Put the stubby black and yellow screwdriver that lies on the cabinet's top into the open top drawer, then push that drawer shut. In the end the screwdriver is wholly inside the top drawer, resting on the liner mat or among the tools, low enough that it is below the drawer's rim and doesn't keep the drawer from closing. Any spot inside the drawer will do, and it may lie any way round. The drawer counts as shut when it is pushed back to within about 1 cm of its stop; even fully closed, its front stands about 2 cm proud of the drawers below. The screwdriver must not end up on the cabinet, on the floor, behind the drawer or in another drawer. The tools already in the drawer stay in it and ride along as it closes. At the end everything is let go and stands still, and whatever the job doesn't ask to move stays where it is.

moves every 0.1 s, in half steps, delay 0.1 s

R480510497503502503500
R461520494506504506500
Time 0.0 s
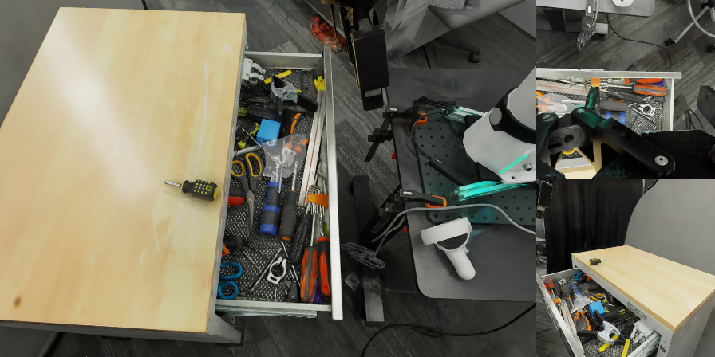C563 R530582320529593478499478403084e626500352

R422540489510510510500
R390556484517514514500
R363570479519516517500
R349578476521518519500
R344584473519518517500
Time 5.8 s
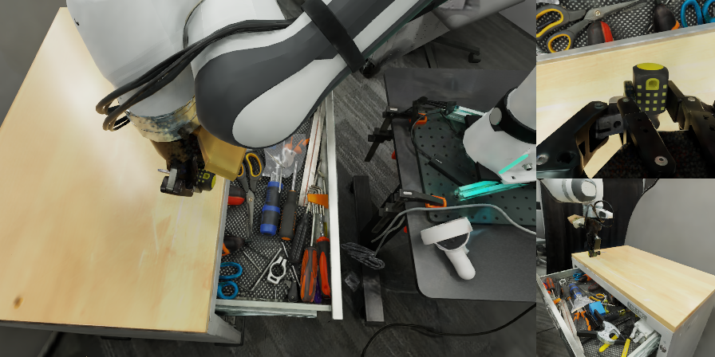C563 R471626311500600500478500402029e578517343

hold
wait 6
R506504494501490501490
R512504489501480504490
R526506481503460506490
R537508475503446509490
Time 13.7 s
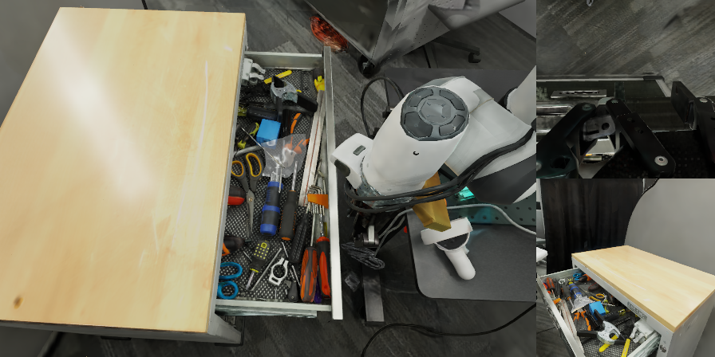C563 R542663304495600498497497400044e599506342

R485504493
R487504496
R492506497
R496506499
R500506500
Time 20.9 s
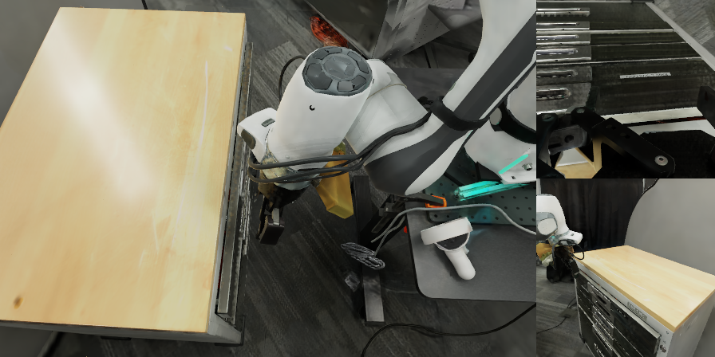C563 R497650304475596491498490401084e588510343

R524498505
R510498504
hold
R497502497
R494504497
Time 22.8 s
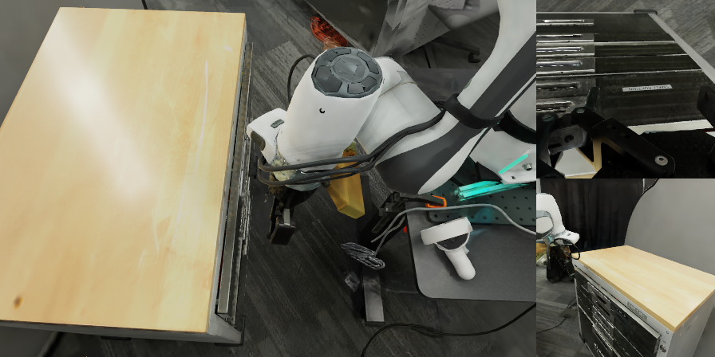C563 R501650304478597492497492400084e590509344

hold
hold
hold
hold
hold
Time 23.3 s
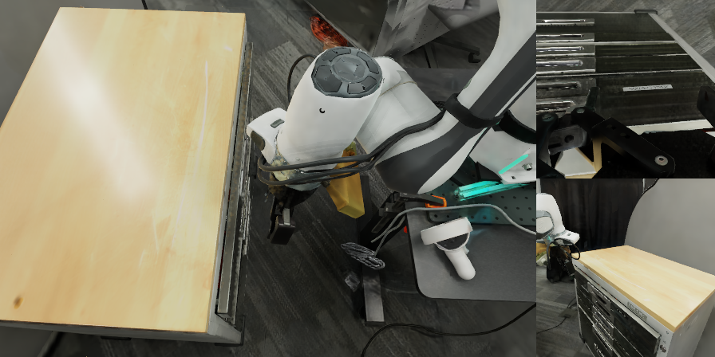C563 R501650304478597493497492400084e590509344

done
